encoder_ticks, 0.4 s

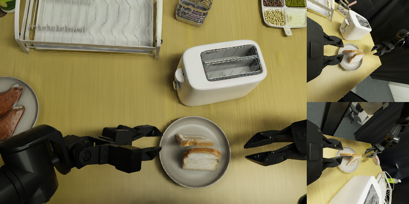R joints -26 -75 61 -122 -49 16 41, 238 -98 137, -12 83 -55, 93 -9 -35, 26. L joints -17 83 -60 -123 12 -9 -22, 271 136 120, 15 -77 -62, -94 9 -33, 28. Camera 152 211 927, 27 -8 -96, -3 -100 7
1755,1198,2741,655,1490,2234,2517,26,1858,2997,1360,654,2187,1950,1795,28

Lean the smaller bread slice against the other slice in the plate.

1751,1186,2736,652,1483,2231,2523,26,1859,3016,1362,648,2193,1941,1800,28
